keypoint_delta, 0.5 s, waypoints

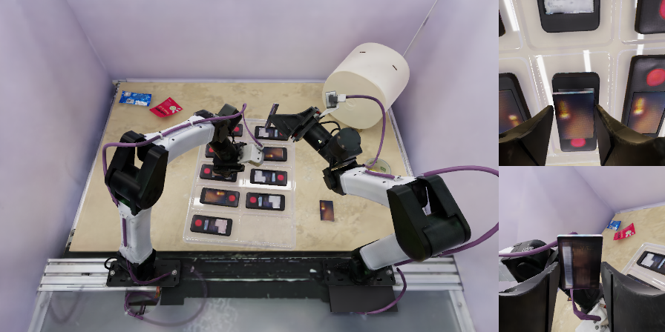R 78 587 476, -69 -23 68, 36 71 60, 44. L -64 816 436, 34 94 -6, -13 -2 -99, 43. Camera 859, 0 88 48, 100 -1 0

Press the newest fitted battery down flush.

R500500500505510509495490492 L503489500496503515492502488
